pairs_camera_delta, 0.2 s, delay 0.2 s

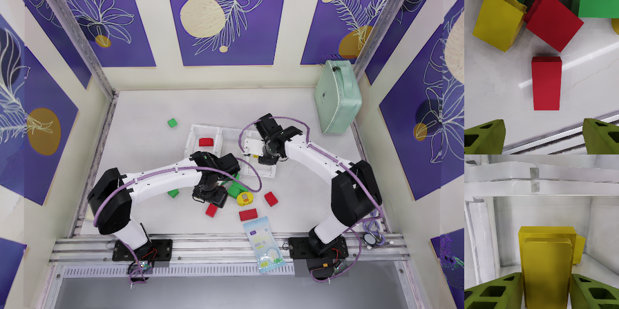R 123 0 970, -11 16 98, 13 -98 17, 31. L -74 159 897, 0 51 86, 91 35 -20, 54. Camera 946, -1 -50 -86

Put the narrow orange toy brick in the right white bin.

R: position x=+2 y=-11 z=-2 rotation rx=+2.3 ry=+0.9 rz=+1.6 grip=-13 | L: position x=+0 y=+0 z=+0 rotation rx=+0.1 ry=+0.0 rz=+0.0 grip=+1
